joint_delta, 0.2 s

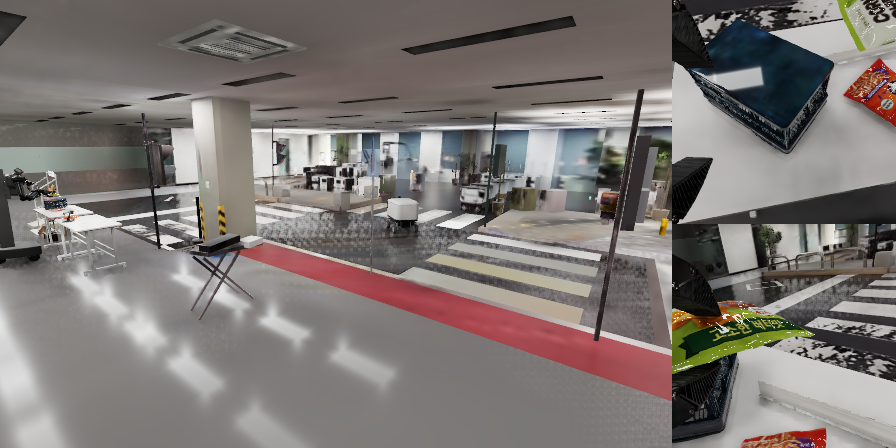R joints -3 -29 40 -133 -111 -21 -44, 444 7 293, 74 52 -42, -40 -16 -90, 44. L joints -138 136 -121 -142 -15 -1 -83, 314 398 355, 48 -12 -87, -84 21 -50, 79. Camera -1186 -7449 1100, 77 60 -22, 62 -79 0

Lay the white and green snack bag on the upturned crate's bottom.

R414580538636484595559495 L500500500500500500500501
